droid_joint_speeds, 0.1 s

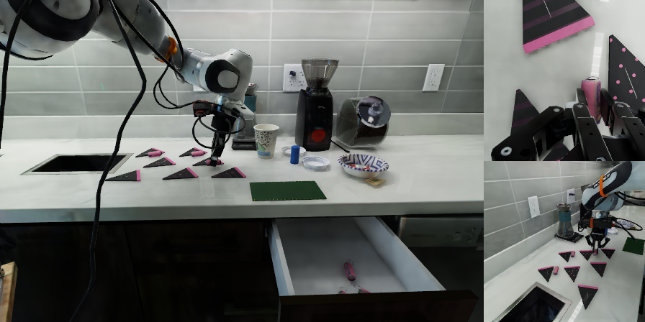R joints 31 50 -17 -69 24 104 37, 645 284 24, -26 12 -96, 45 89 -1, 19. Camera 261 -426 351, 53 76 -38, 82 -58 0

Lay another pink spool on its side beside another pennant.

[0.00, 0.02, 0.00, -0.01, 0.00, 0.02, 0.01, 0.64]
